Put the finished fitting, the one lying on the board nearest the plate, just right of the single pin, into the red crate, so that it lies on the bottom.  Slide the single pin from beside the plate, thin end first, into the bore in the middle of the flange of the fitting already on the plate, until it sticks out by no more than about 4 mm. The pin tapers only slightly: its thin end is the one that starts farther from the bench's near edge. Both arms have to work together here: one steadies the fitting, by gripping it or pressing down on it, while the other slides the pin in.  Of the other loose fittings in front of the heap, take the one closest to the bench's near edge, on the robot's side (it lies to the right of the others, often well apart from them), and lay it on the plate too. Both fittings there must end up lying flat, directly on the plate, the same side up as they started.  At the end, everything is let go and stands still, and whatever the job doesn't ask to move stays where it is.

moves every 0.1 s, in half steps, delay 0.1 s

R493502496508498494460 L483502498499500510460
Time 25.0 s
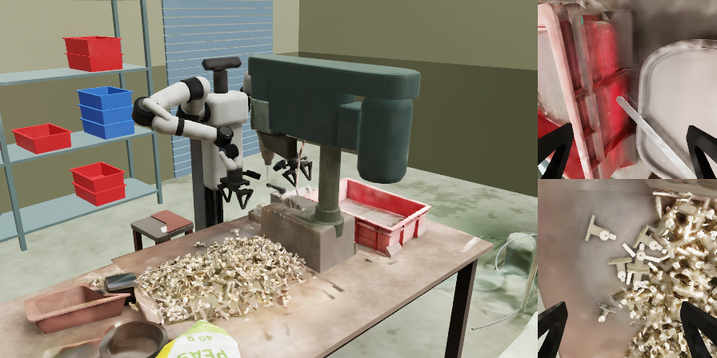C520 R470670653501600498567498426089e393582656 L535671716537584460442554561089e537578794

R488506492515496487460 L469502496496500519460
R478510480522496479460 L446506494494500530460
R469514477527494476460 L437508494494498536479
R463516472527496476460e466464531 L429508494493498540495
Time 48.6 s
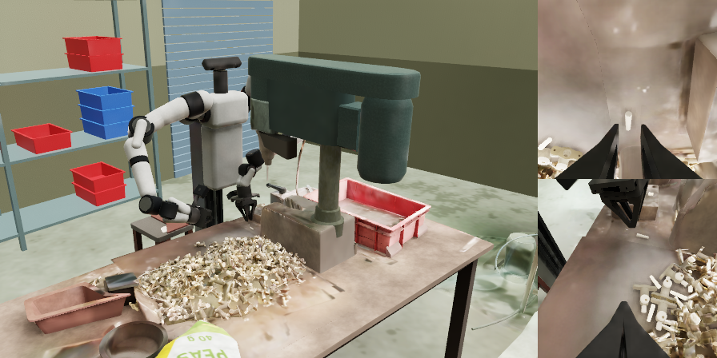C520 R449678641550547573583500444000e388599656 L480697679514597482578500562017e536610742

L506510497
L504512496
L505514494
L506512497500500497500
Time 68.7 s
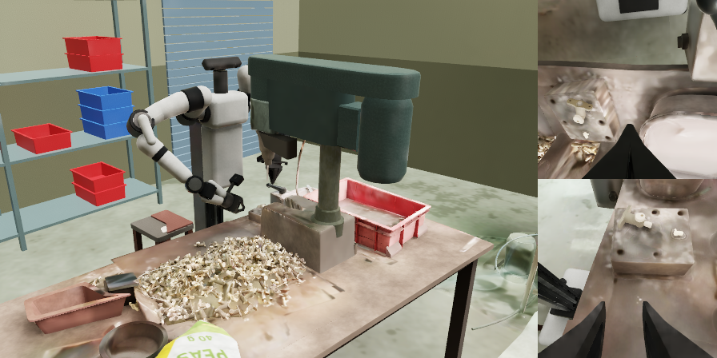C520 R472685680546560565579505439029e387593657 L504677731490597476578523558000e528567801

R472494460496514502500 L514498521
R467492453494518503500 L499502510
R456494438493522507500 L496504507
R470494456496516504500 L496504507
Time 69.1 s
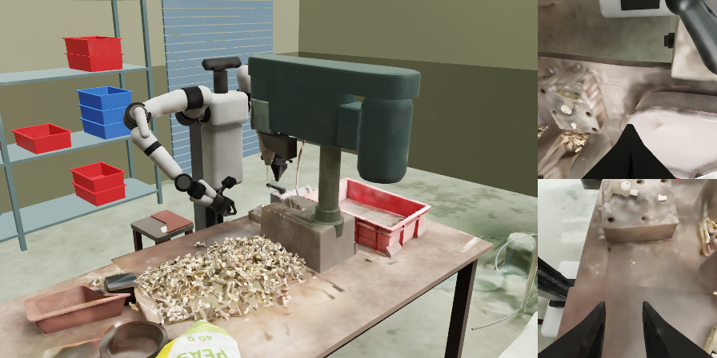C520 R464685670550565557572505431029e384587660 L508676734489596474576525560000e524565805

R473494459494516503500 L496504507
R470494450494520503500 L496504507
R456496438492526506500 L497502506
R474496460494516503500
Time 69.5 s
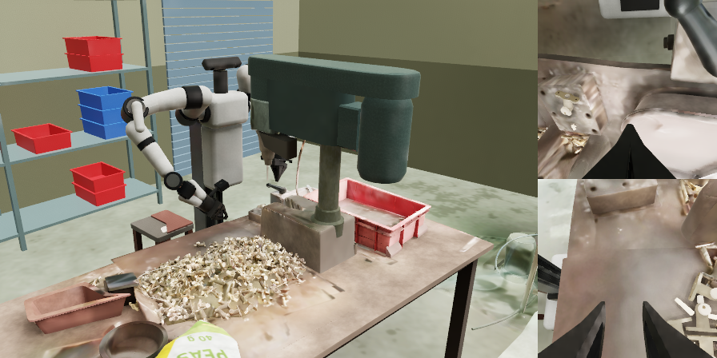C520 R457685661554569548562506422029e382582662 L508676734489596474576525560000e524565805

R474494463494516503500
R470496453492522506500
R461498442490526507500
R458500439489526509500
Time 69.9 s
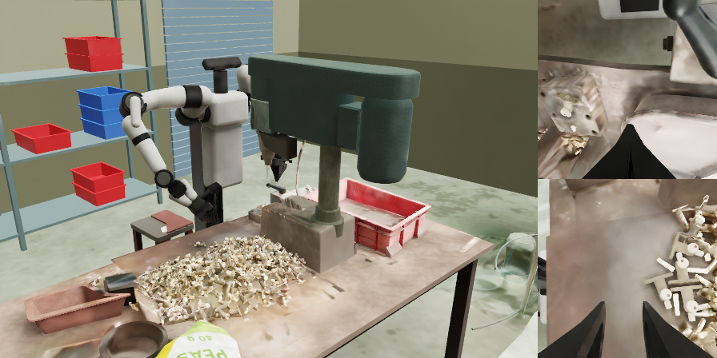C520 R451685652556574538552504414029e380579664 L508676735489596475576525560000e524565805

R461500442490526507500
R462500446492524509500
R478498468496516504500
R488508481497508500500
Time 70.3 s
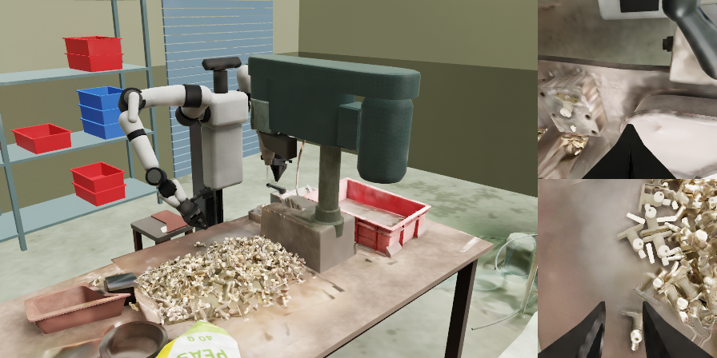C520 R443686642556579525538503407029e379576666 L508676735489596475576525560000e524565805

R491518483497506500500
R491522483497506500500
R501516490
R504510490498504496500
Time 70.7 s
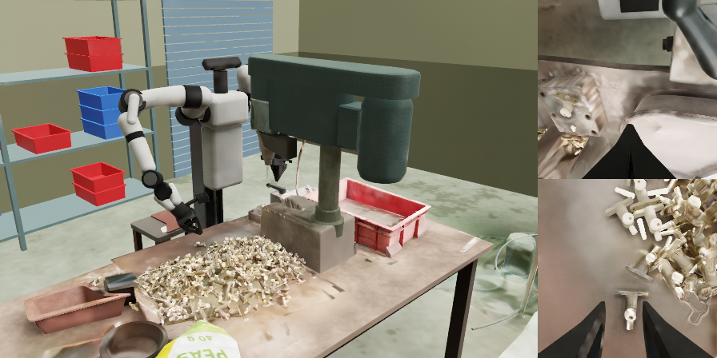C520 R438690638555581521533502406029e379577665 L508676735489596475576525560000e524565805

R505506491
R507506495
R507504493500502497500
R508504494
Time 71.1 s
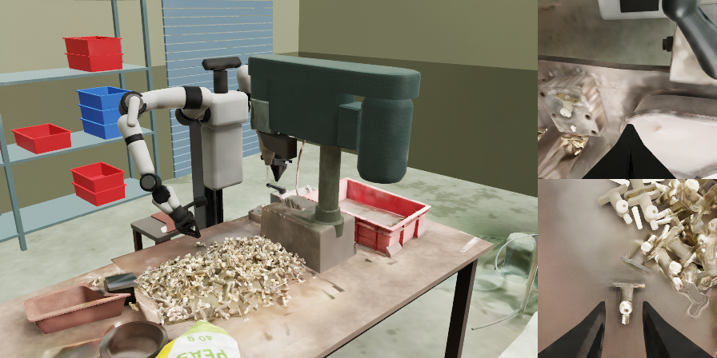C520 R437692637555581520532502405029e380579664 L508676735489596475576525560000e524565805

R507504493497502497500
R505504494
R507500498
R510498498
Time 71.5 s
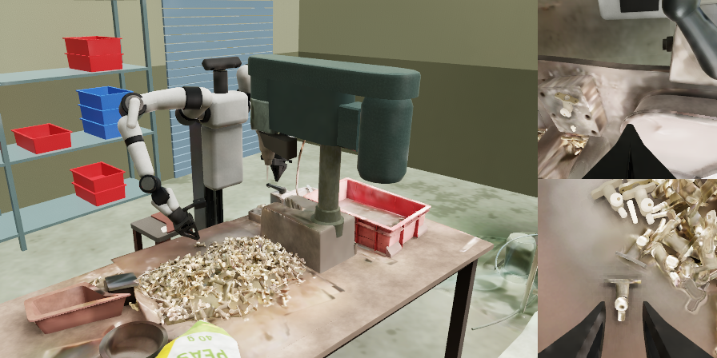C520 R436694635555582519530501405029e380580664 L508676735489596475576525560000e524565805

R511496500
R511496500
R511496500
R510496501
R506498500
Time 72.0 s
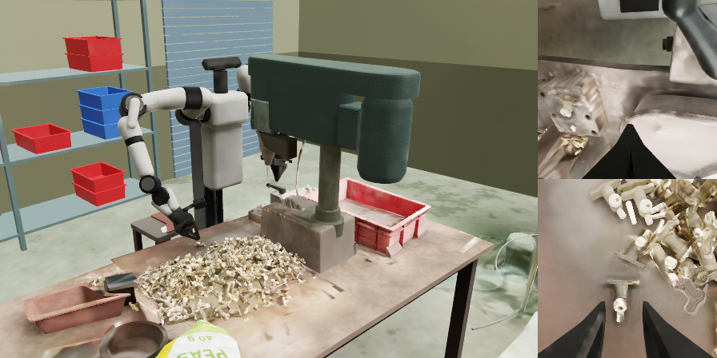C520 R437694635555581518530501405029e380580664 L508676735489596475576525560000e524565805

hold
hold
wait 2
R500514506
R499524507
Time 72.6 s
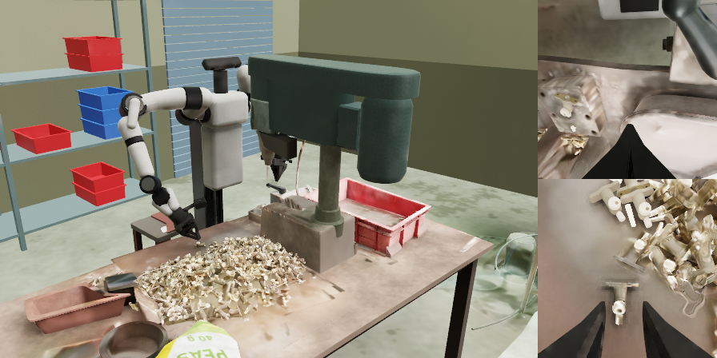C520 R438694635556581518530500405029e380581663 L508676735489596475576525560000e524565805

R496526510
R496522504
R497518500
R497518500
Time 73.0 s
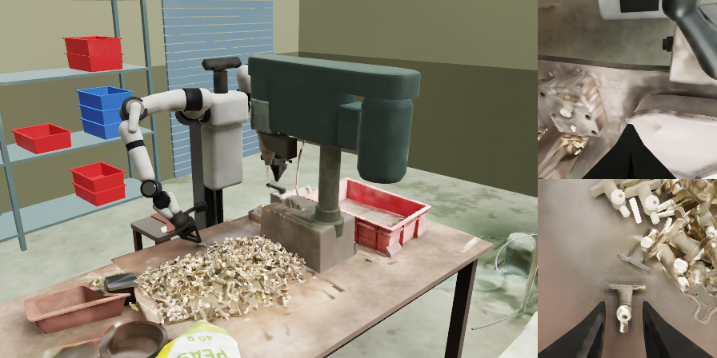C520 R438698637556581518530500405029e381583662 L508676735489596475576525560000e524565805

R499514499
R497514497
R497512497
R497512500
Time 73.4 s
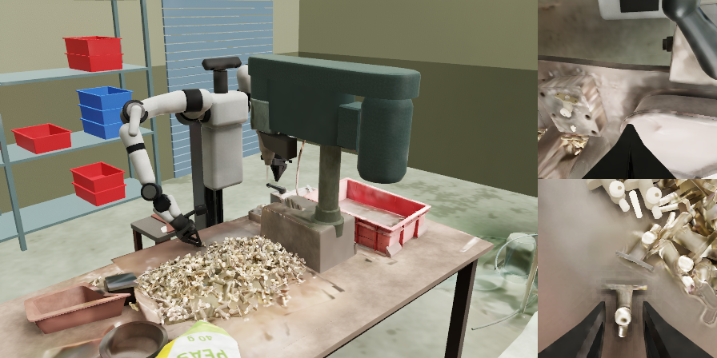C520 R438701636556581518530500405029e381586661 L508676735489596475576525560000e524565805

R497510500
R499508499
R497504497
hold
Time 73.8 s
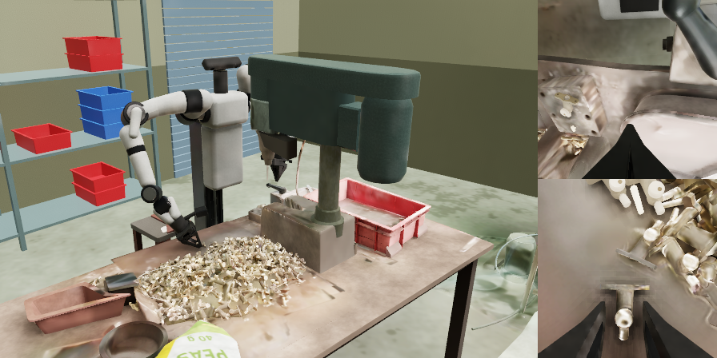C520 R438702637556581518530501405029e382587661 L508676735489596475576525560000e524565805

R496502499500500500471
R496502499500500500471
R496500499500500503484
R497502500500500503488
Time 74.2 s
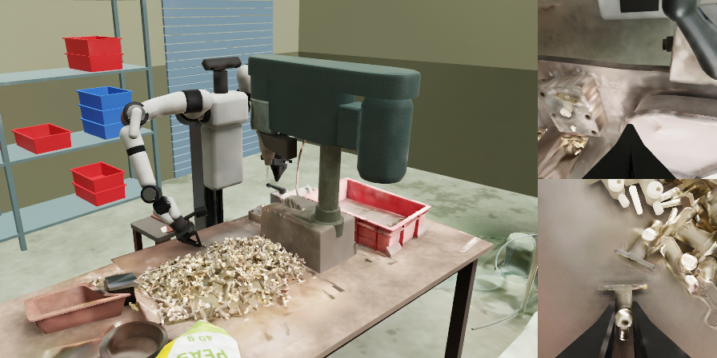C520 R438702636557580518530500405013e382587661 L508676735489596475576525560000e524565805

R497502500500500503488
R496502502500500503488
R496502502
hold
hold
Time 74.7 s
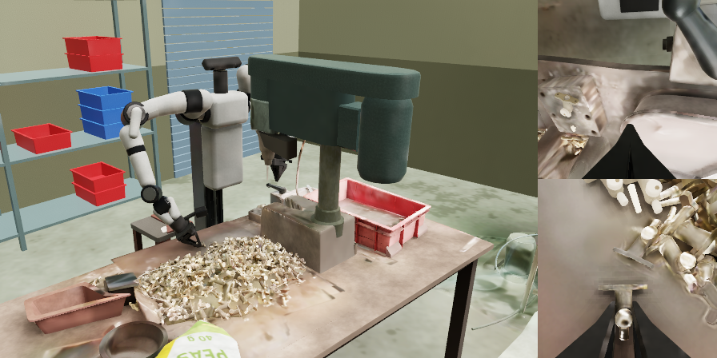C520 R438702636556581518530500405013e381587661 L508676735489596475576525560000e524565805

hold
R503474506
R508448512
R530426533
R543424548
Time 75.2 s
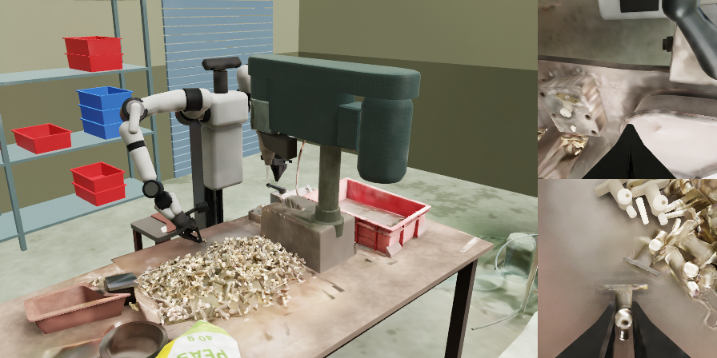C520 R439697639555582518531501405013e380583663 L508676735489596475576525560000e524565805

R553450560
R550476552
R546490553
R533492538
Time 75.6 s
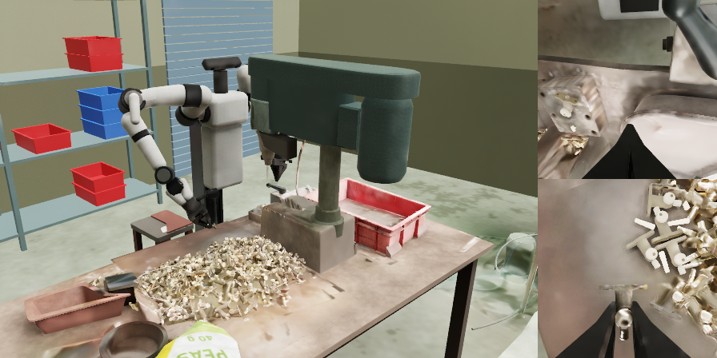C520 R447689650555582518530501405012e379576666 L508676735489596475576525560000e524565805

R537490537
R541494544
R555492564
R541492541
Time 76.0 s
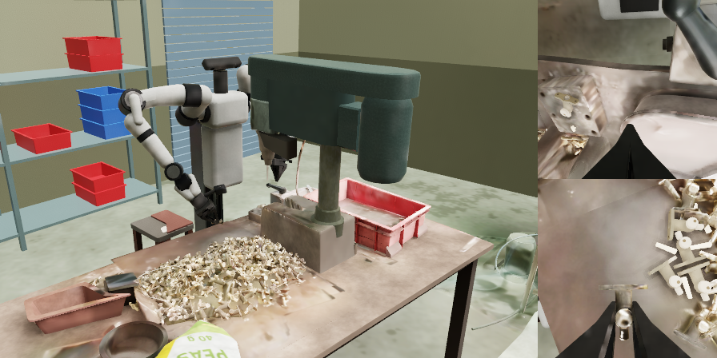C520 R453689659554582518530501405012e379577666 L508676735489596475576525560000e524565805

R538492538
R543492545
R558490567
R543490542
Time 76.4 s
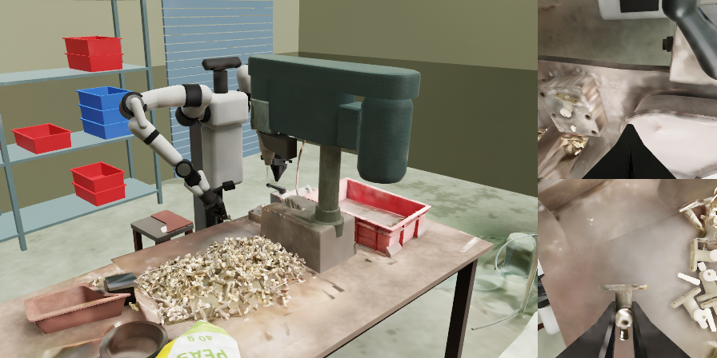C520 R461688668554582518530501405012e380580664 L508676735489596475576525560000e524565805

R538494538
R544498546
R559494566
R543494548504500496490
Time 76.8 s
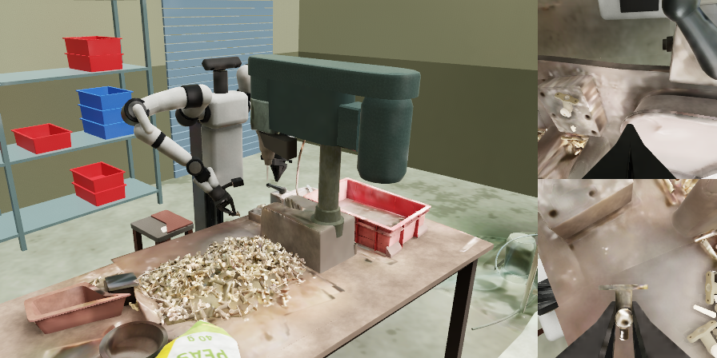C520 R468688676554582517531499405012e383585662 L508676735489596475576525560000e524565805

R539498544e529524483
R546500548e539532479
R560494553
R548490531500500494490
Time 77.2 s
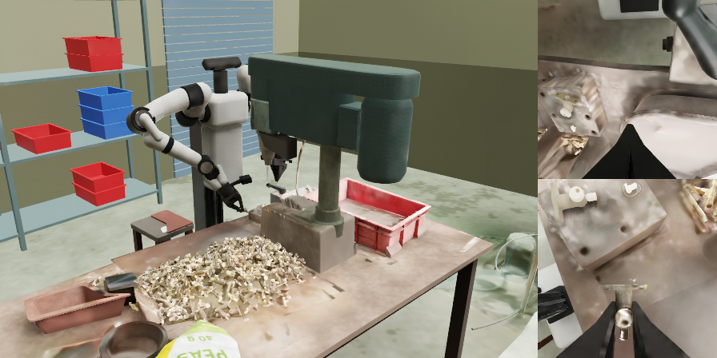C520 R475689686554582518530501405012e388592658 L508676735489596475576525560000e524565805

R537496531
R532502530
R532502533
R524502525
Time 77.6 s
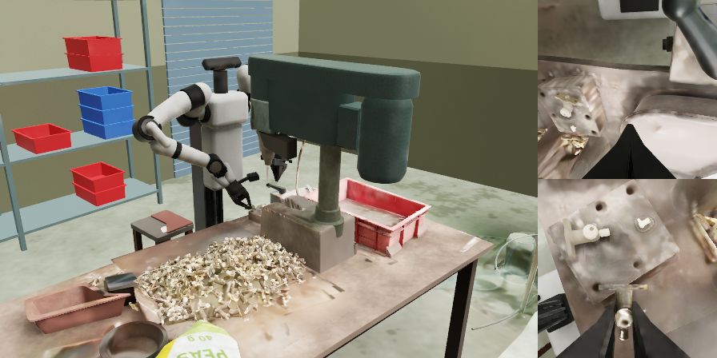C520 R482689692555582518531500405012e393598656 L508676735489596475576525560000e524565805

R522500518
R518500513
R516500509
R513500509e515506495
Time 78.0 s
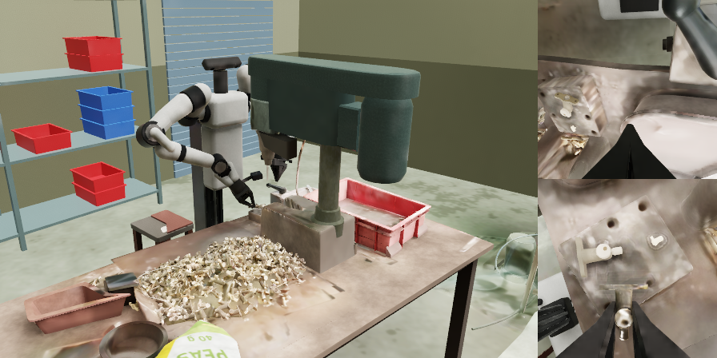C520 R485689695555581518531500405012e396603655 L508676735489596475576525560000e524565805

R513502507e515506495
R513498509
R513498509
R510498507
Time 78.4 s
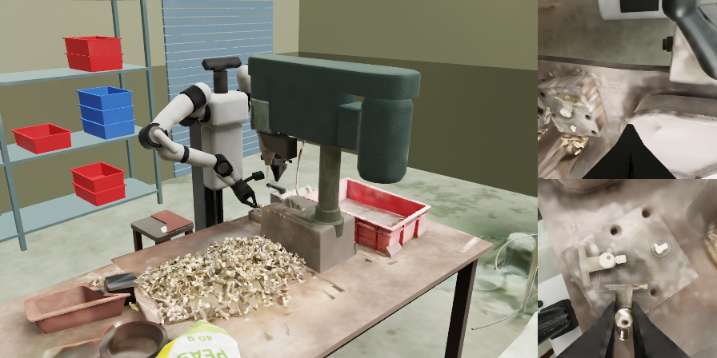C520 R487689697555581518531500405012e399604654 L508676735489596475576525560000e524565805

R506500503
hold
hold
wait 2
R501510501
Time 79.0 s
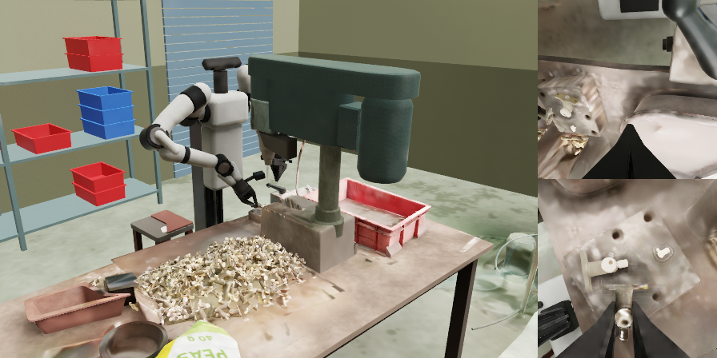C520 R487689697555581518531500405012e399605654 L508676735489596475576525560000e524565805

R503520500
R503522500
R506514500
R507506501
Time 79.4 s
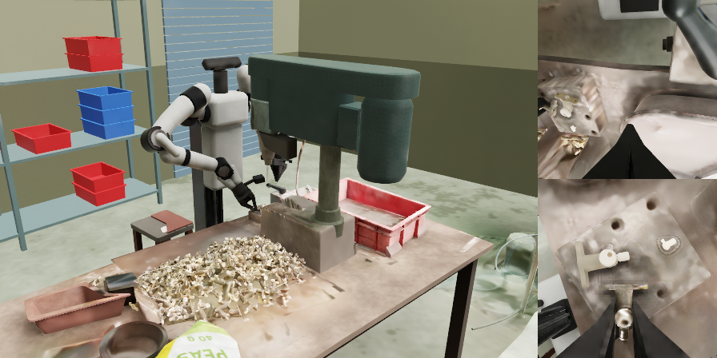C520 R487693697554582518530501405012e400607654 L508676735489596475576525560000e524565805

R506504500
R503504500
R501504499
R501504499500500500514
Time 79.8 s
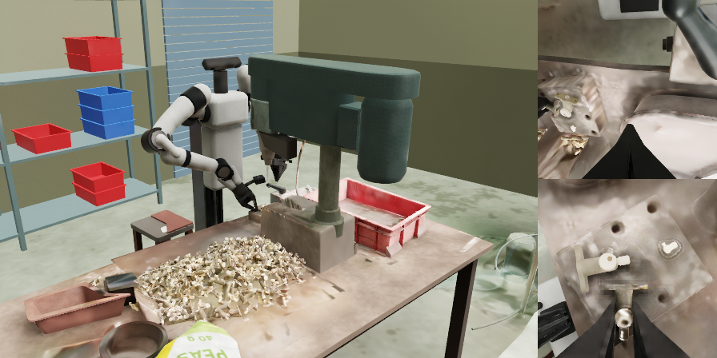C520 R487694698555581518530501405012e400608655 L508676735489596475576525560000e524565805

R500504497500500500510
R499502499500498500509
hold
R501496501e494506503
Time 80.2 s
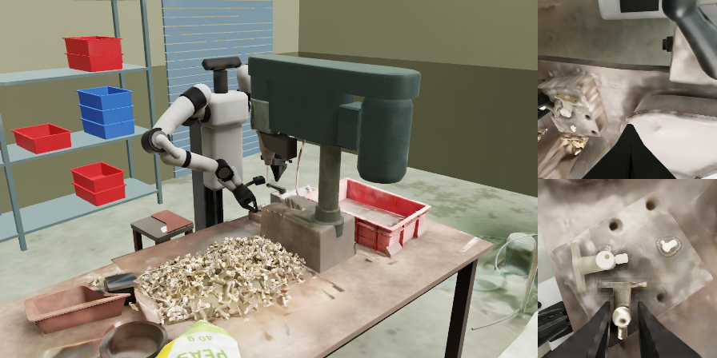C520 R487695697555582518530500405021e400608655 L508676735489596475576525560000e524565805

R503498503e494508503
R493466502
R485434502
R471418493
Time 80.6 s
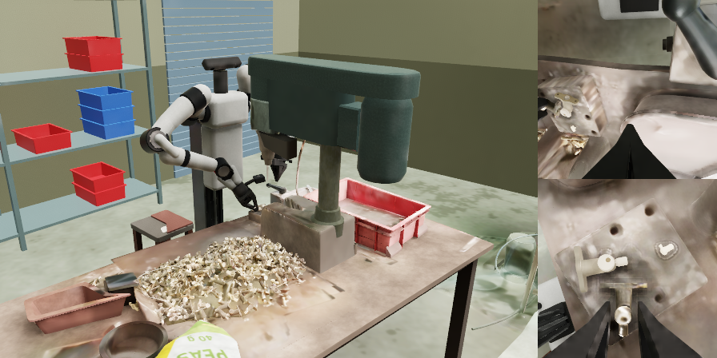C520 R487690697556581519531501405021e398606655 L508676735489596475576525560000e524565805

R456428486
R464462486
R491484489
R503498497
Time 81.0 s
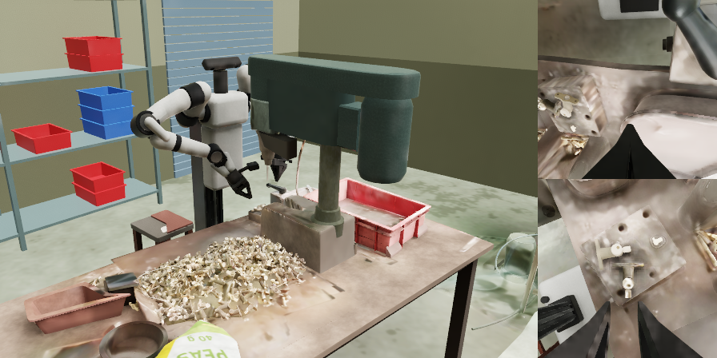C520 R481679696555581519531501405021e392594657 L508676735489596475576525560000e524565805

hold
hold
hold
hold
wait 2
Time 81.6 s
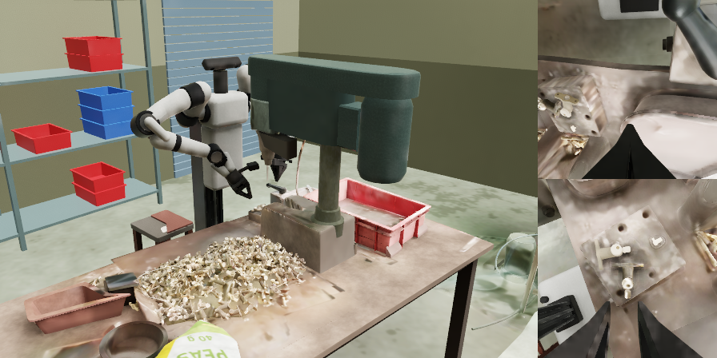C520 R481679696555581519531501405021e391594657 L508676735489596475576525560000e524565805

hold
hold
hold
hold
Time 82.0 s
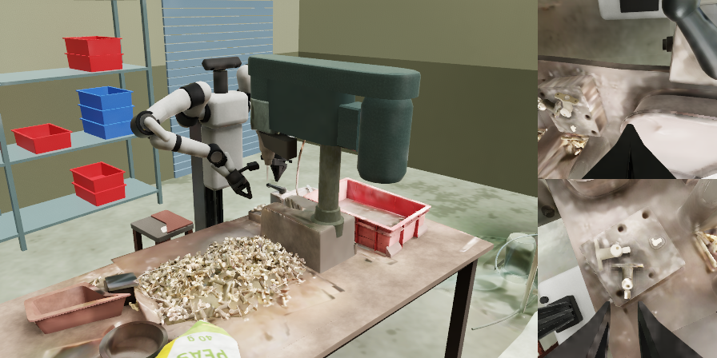C520 R481679696555581519531501405021e391594657 L508676735489596475576525560000e524565805

hold
hold
